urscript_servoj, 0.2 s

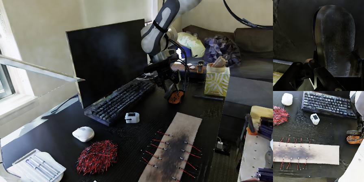R joints -14 39 -8 -103 -6 122 67, 502 -237 56, -39 -4 -92, 91 12 -39, 59. Camera 158 611 497, 50 -75 -44, -84 -54 -5
servoj([-0.2395, 0.6869, -0.1414, -1.7957, -0.1095, 2.1243, 1.1759])
rq_move(85)

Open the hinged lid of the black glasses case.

servoj([-0.2440, 0.6839, -0.1387, -1.7933, -0.1103, 2.1157, 1.1746])
rq_move(200)
